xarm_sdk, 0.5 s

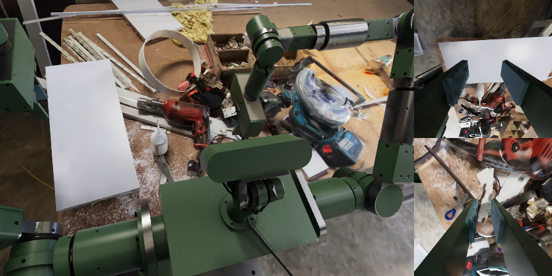R 343 -117 131, 0 0 -100, 100 -6 0, 18. L 387 354 267, 1 0 -100, 100 6 1, 47. Base. Head 0 48. Camera -2 148 735, 46 -24 -85, -24 -96 14
right.set_servo_cartesian([343.1, -116.9, 130.8, 179.9, 0.0, 86.5])
right.set_gripper_position(177)
left.set_servo_cartesian([386.9, 354.3, 267.3, 179.5, 0.0, 93.2])
left.set_gripper_position(461)
base.move(0.0, 0.0, 0.0)
head.move(0.0, 47.8)

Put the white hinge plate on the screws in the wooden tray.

right.set_servo_cartesian([351.0, -114.3, 143.0, 179.4, -0.9, 87.2])
right.set_gripper_position(0)
left.set_servo_cartesian([386.9, 354.2, 267.4, 179.5, 0.0, 93.2])
left.set_gripper_position(460)
head.move(0.0, 47.7)
